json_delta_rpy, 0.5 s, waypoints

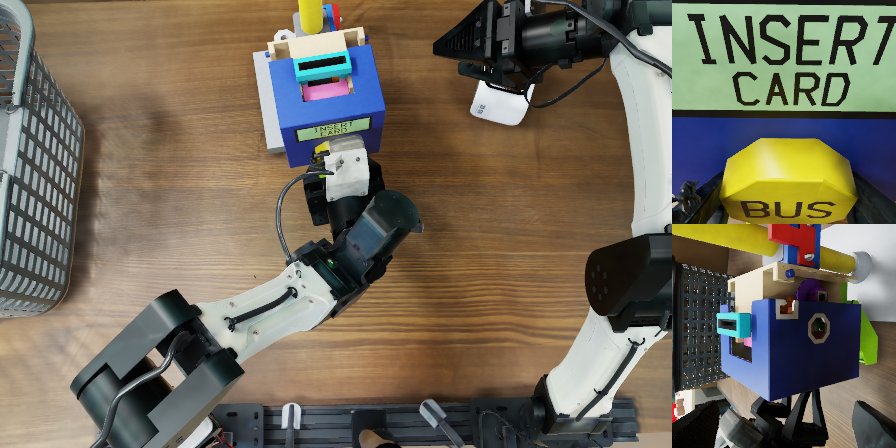R 435 -113 299, 20 80 -56, 12 -59 -80, 69. L 368 36 159, 94 15 -32, 16 -99 2, 56. Camera 44 41 903, 29 0 -96, -2 -100 0

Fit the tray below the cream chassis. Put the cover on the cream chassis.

{"right": {"position": {"x": 0.0, "y": -0.1, "z": 0.0}, "rotation": {"roll": -0.1, "pitch": 0.0, "yaw": -0.1}}, "left": {"position": {"x": 13.9, "y": 2.0, "z": 0.2}, "rotation": {"roll": 0.2, "pitch": 0.2, "yaw": -0.2}, "grip": 0.15}}
